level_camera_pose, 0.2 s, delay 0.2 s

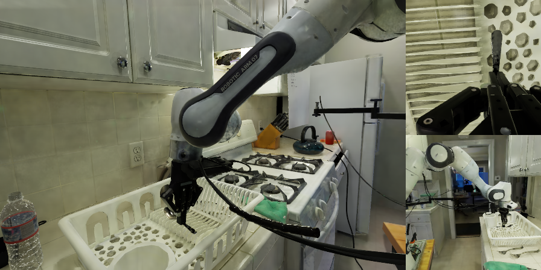R -66 304 491, -10 99 -7, -71 -12 -70, 6. Camera 385, 0 15 99, 100 3 0
R483576373490599493429488430006

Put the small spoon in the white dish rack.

R474580368486599494432486428000
